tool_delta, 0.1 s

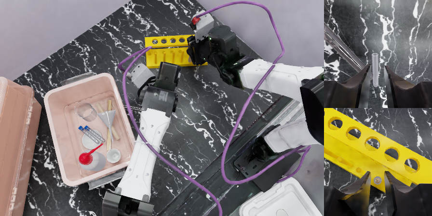R 107 685 435, -47 50 73, 84 -2 55, 22. L 4 719 253, -16 89 44, 69 -22 69, 23. Camera 776, 0 95 30, 100 -1 0

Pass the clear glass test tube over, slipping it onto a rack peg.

R500500500500500500501 L493501510499501499499
